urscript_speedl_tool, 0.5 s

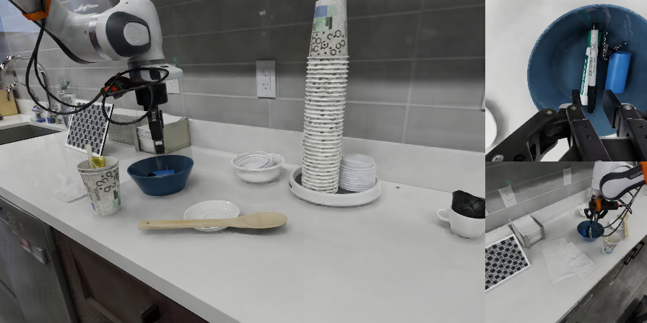R -228 225 771, 1 100 -1, -23 2 97, 28. Camera 346, -2 33 94, 100 5 0

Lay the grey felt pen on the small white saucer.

speedl(in_tool([0.005, 0.007, 0.076, -0.01, 0.03, -0.02]), a=5)
rq_move(177)
